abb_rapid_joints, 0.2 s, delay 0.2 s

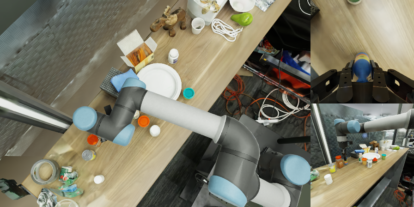R joints -163 -44 48 -94 -90 136, 725 356 70, 0 0 -100, -87 50 0, 29. Camera 474 315 1146, 13 -17 -98, -79 -62 0
MoveAbsJ [-163.4,-44.1,48.1,-94.0,-89.8,136.5], vmax, fine, tool0;
g_MoveTo 29.4;

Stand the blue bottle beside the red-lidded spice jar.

MoveAbsJ [-163.4,-43.8,49.1,-95.1,-90.0,136.5], vmax, fine, tool0;
g_MoveTo 67.6;
